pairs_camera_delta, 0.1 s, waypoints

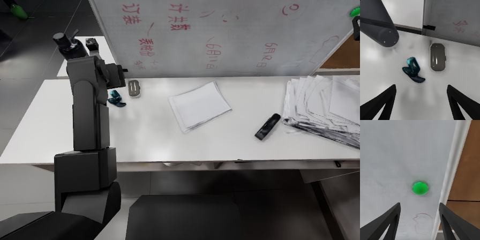R 569 -306 489, -2 -78 62, 100 -2 1, 55. L -241 -130 547, -12 -7 99, 97 -20 11, 74. Base. Camera 557, 0 -50 -87

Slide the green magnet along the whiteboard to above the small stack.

R: position x=+1 y=-1 z=+0 rotation rx=+0.1 ry=+0.0 rz=+0.0 grip=-1 | L: position x=+0 y=+0 z=+1 rotation rx=-0.5 ry=+0.0 rz=+0.4 grip=-1 | base forward=+0 left=+0 turn_left=+0.0
